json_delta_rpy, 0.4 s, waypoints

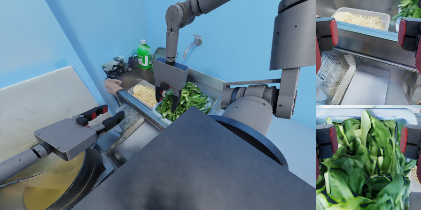R 414 -387 341, -2 0 -100, 99 13 -2, 106. L 552 -83 387, 35 -84 -42, -92 -38 -1, 106. Base. Head -42 50. Camera 122 -40 856, 48 -44 -76, -67 -74 0

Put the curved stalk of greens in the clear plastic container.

{"right": {"position": {"x": -11.9, "y": 4.4, "z": 2.0}, "rotation": {"roll": 0.0, "pitch": -0.5, "yaw": 4.7}}, "left": {"position": {"x": -0.3, "y": -0.3, "z": 0.1}, "rotation": {"roll": -0.1, "pitch": 0.5, "yaw": 0.0}}, "base": {"forward": -0.1, "left": 0.0, "turn_left": 0.0}, "head": {"pan": 0.1, "tilt": 0.1}}
